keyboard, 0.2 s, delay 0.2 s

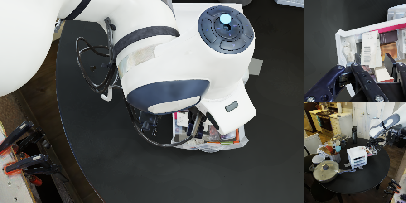R 90 738 237, 0 100 0, 23 0 97, 43. Camera 916, 0 94 34, 100 0 0

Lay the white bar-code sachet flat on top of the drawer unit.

> f7
